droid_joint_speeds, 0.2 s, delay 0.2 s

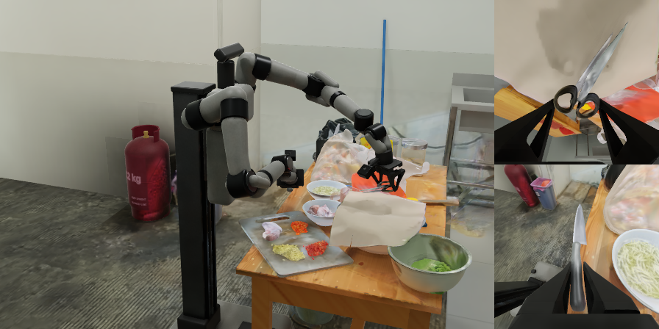R joints -24 27 -81 -121 1 35 -29, 211 197 77, -24 75 -62, 95 31 1, 20. L joints -69 23 -69 -79 -26 12 -76, 593 69 175, 17 14 -98, -80 60 -5, 69. Torso joints 600. Base. Camera 739 -1676 865, -33 88 -34, 94 35 0

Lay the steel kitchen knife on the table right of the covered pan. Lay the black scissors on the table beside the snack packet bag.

[0.00, 0.04, 0.07, -0.05, 0.08, 0.00, 0.00, 0.85, 0.00, 0.00, 0.00, 0.00, 0.00, 0.00, -0.01, 0.29, 0.000, 0.000, 0.000, 0.00]
